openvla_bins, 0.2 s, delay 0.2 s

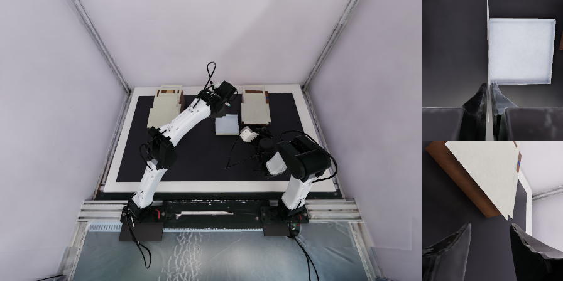R 255 -49 916, -5 -77 63, 51 -56 -65, 44. L 24 -132 878, 0 -16 99, 100 0 0, 1. Camera 855, -3 -49 -87

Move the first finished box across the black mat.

129 126 129 129 141 122 120 127 130 129 127 128 129 0
